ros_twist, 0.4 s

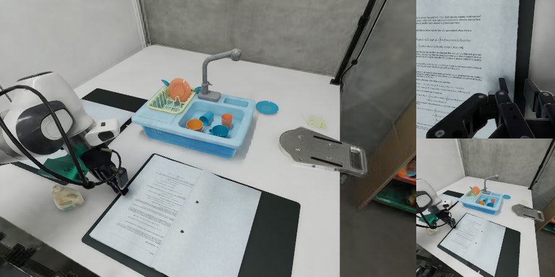R 448 -1 29, -2 -28 -96, 2 96 -28, 27. Camera 223 -369 559, 67 29 -69, 39 -92 0

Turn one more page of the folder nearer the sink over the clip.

twist: {linear: {x: 0.000, y: -0.003, z: -0.007}, angular: {x: 0.00, y: 0.00, z: 0.00}}
gripper: {position: 0.028}
